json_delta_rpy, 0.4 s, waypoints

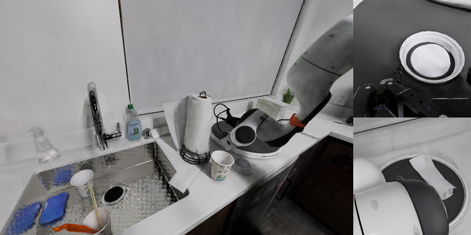R 615 -59 35, 57 -61 -55, -73 -69 0, 88. Camera 143 555 473, 83 -36 -42, -38 -92 5

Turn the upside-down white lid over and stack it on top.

{"arm": {"position": {"x": 13.5, "y": -13.6, "z": -4.8}, "rotation": {"roll": 0.1, "pitch": 0.7, "yaw": 0.2}}}
